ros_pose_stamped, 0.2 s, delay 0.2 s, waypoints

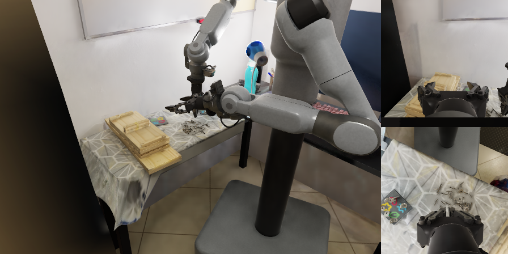R 415 -10 56, 2 1 -100, -4 100 0, 10. L 410 200 211, 94 -18 -29, -17 -98 3, 89. Camera -87 1044 682, 39 -77 -51, -89 -45 0
right_pose: {position: {x: 0.4151, y: -0.0098, z: 0.0558}, orientation: {x: -0.020, y: 1.000, z: 0.002, w: 0.011}}
right_gripper: {position: 0.0101}
left_pose: {position: {x: 0.4095, y: 0.2000, z: 0.2108}, orientation: {x: 0.800, y: -0.061, z: 0.593, w: 0.064}}
left_gripper: {position: 0.0894}

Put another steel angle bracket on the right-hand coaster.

right_pose: {position: {x: 0.4141, y: 0.0144, z: 0.0538}, orientation: {x: -0.034, y: 0.999, z: 0.003, w: 0.020}}
right_gripper: {position: 0.0100}
